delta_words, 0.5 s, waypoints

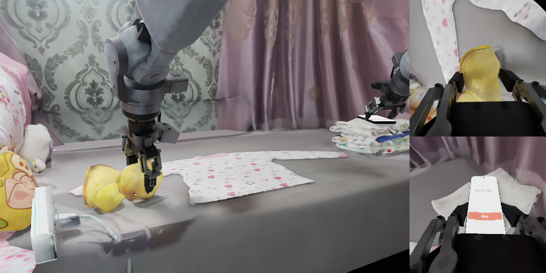R 597 161 1078, 8 63 77, 99 0 -10, 70. L -142 230 642, -13 92 36, 62 36 -70, 67. Camera 263, 0 20 98, 100 1 0

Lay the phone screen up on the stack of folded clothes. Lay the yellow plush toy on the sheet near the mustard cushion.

R down 1 tipaway 0 open 24 L right 0 open 31
